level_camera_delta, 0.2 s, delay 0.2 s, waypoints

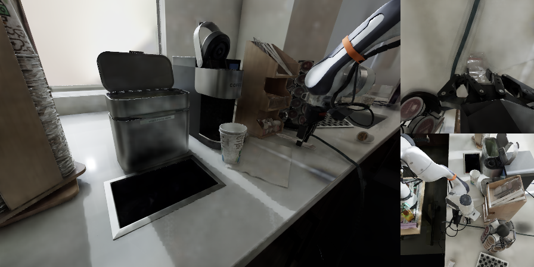R 456 307 620, -5 100 4, -79 -2 -62, 52. Camera 320, 2 42 91, 100 -5 0

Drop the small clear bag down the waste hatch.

R470375440503498500460
